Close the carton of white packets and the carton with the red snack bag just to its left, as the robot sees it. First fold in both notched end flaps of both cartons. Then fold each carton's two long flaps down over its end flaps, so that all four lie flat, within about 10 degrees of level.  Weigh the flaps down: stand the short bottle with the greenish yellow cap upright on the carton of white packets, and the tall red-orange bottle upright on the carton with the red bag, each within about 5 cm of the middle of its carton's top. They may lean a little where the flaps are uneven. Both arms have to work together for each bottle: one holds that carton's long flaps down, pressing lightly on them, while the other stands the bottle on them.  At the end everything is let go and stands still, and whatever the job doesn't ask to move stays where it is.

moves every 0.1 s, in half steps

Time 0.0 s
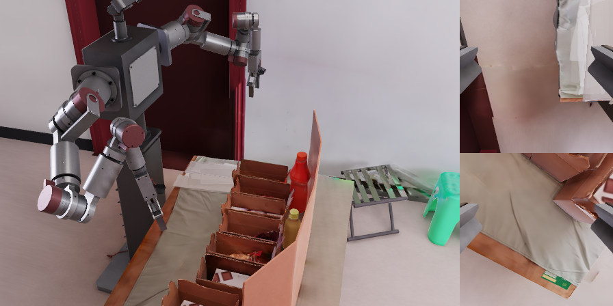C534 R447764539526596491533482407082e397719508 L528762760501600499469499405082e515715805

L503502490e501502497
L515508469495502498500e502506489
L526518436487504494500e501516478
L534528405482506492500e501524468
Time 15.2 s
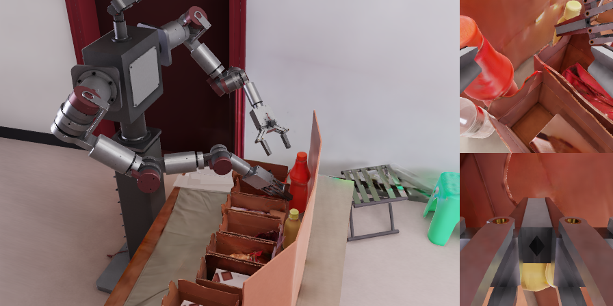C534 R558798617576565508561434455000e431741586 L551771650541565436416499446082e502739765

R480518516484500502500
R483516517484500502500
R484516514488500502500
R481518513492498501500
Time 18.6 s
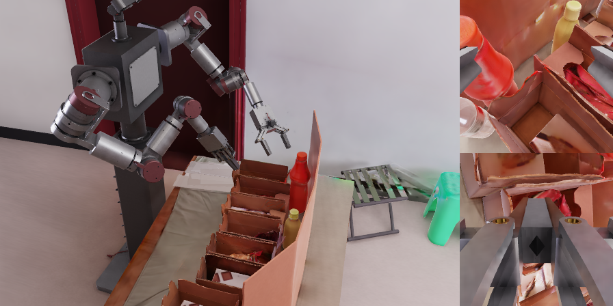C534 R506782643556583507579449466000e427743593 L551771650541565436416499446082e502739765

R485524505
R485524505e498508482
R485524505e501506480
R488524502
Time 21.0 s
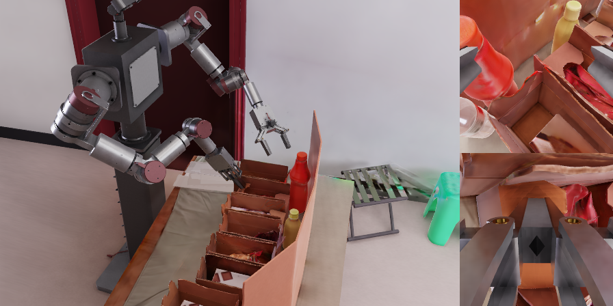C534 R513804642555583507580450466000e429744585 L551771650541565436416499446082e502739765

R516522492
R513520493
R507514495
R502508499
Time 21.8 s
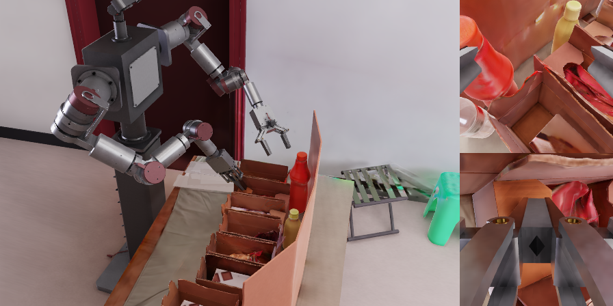C534 R514806641556583507579449466000e428744584 L551771650541565436416499446082e502739765

R423448511
R427446497
R444446463e498506458
R461446433e504502439
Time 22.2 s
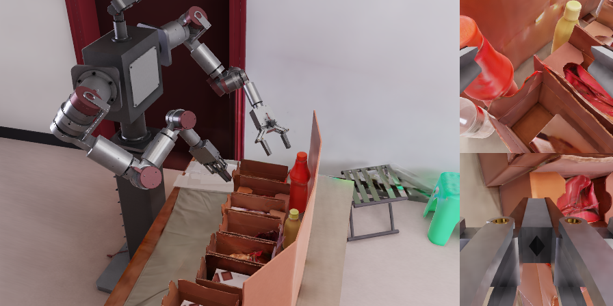C534 R499794641555583508580450466000e425747581 L551771650541565436416499446082e502739765

R470448417
R472448416
R480476439
R488502462
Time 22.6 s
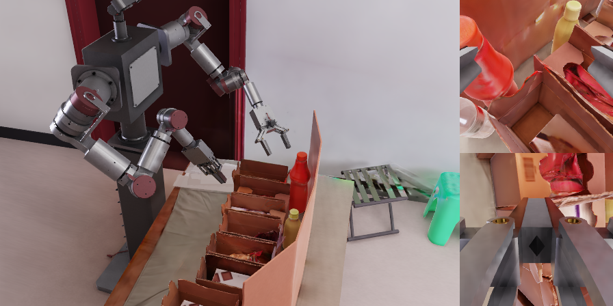C534 R494785625556583507579449466000e425747570 L551771650541565436416499446082e502739765

R489510476
R491516480
R494522483
R495524485
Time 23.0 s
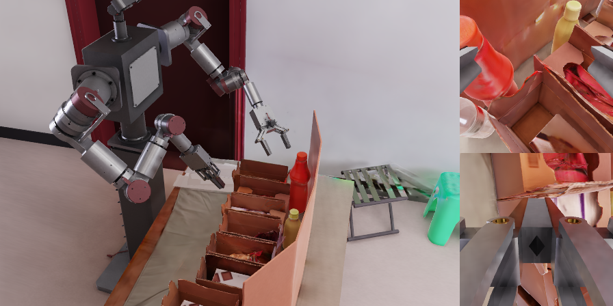C534 R492788621556583507579449466000e422749566 L551771650541565436416499446082e502739765

R495526487
R496528489
R496526489
R497526492
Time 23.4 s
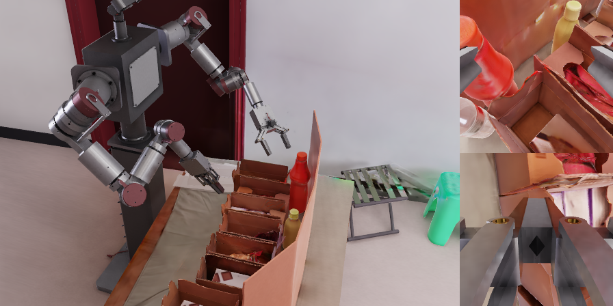C534 R492793619556583507579449466000e419750563 L551771650541565436416499446082e502739765

R501528496
R501528496
R511522494
R519518493
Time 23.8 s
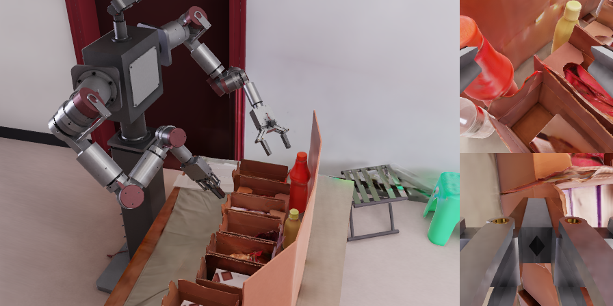C534 R493798619556583507579450466000e416751561 L551771650541565436416499446082e502739765

R517512494
R519506493
R525502493
R527498492
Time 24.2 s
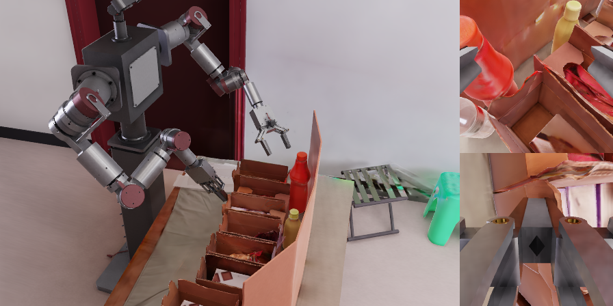C534 R497800617555583507580450466000e418751561 L551771650541565436416499446082e502739765

R527502492
R527506492
R524508491
R521512493
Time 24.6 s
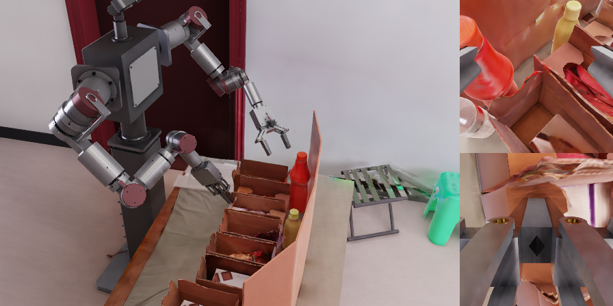C534 R502802616555583507580450466000e419750560 L551771650541565436416499446082e502739765

R519516493
R518518491
R516520492
R514522493
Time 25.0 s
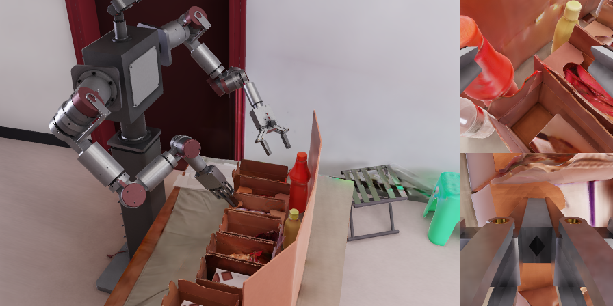C534 R506806614556583507579450466000e419749559 L551771650541565436416499446082e502739765

R511522494
R505516496
R502508499
hold
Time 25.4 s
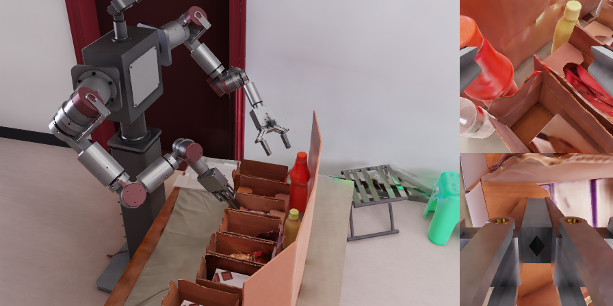C534 R508808614556583507579449466000e420749559 L551771650541565436416499446082e502739765

R498500501
R503462497
R508426493
R515414484506498500500
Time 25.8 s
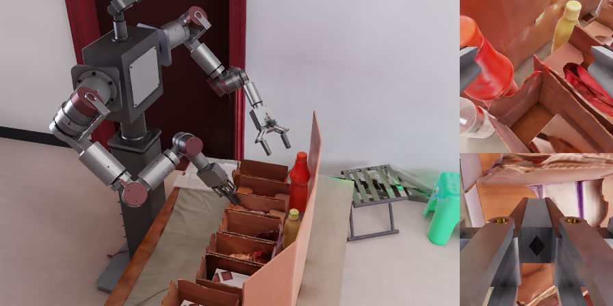C534 R508801613555583507580450466000e422748559 L551771650541565436416499446082e502739765

R515422478511496502500
R516444462519496506500
R518460455526496508500
R516468450529496509500
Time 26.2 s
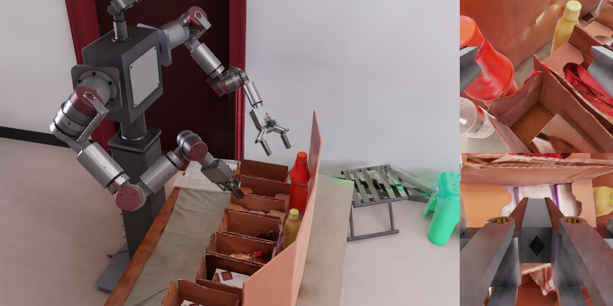C534 R511788606551583523584459463000e424743549 L551771650541565436416499446082e502739765

R513470448527496511500
R509482467515498507500
R504494488
hold
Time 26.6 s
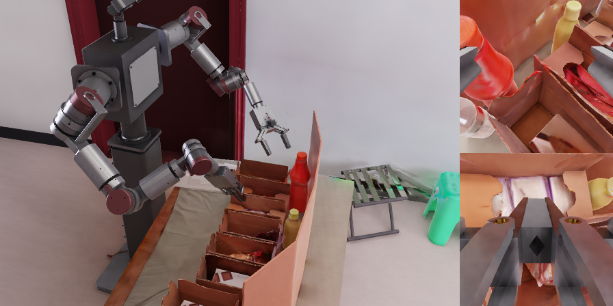C534 R512785599547583530586466461000e423741542 L551771650541565436416499446082e503739765

hold
hold
L504510494507506495460
L509518490515512488460
L511518490515514488460
